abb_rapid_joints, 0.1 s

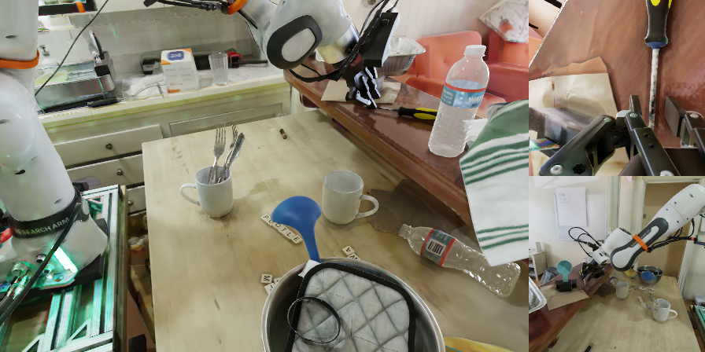R joints 14 23 -10 -115 14 175 -134, 748 41 188, 61 2 -80, -64 -58 -50, 30. Camera 254 -590 496, 25 78 -57, 94 -33 -5
MoveAbsJ [14.2,22.7,-9.9,-115.0,13.8,175.0,-133.5], vmax, fine, tool0;
g_MoveTo 30.2;

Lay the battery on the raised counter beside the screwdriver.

MoveAbsJ [19.6,18.3,-15.7,-116.3,11.1,170.9,-128.2], vmax, fine, tool0;
g_MoveTo 30.4;
